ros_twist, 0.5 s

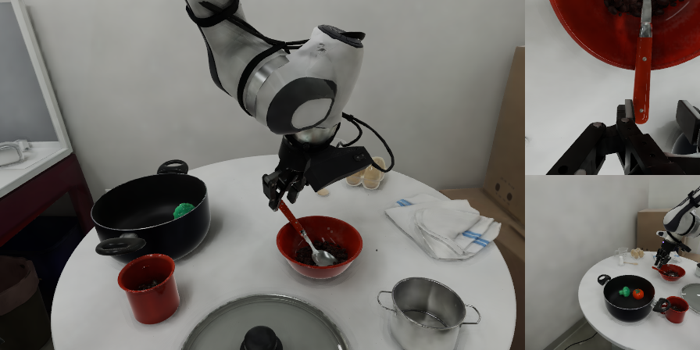R 671 -89 104, 12 36 -93, -92 38 3, 45. Camera 148 -364 453, 77 47 -44, 49 -87 -7

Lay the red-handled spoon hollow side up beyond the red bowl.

twist: {linear: {x: 0.007, y: 0.008, z: -0.025}, angular: {x: -0.01, y: 0.00, z: -0.02}}
gripper: {position: 0.046}
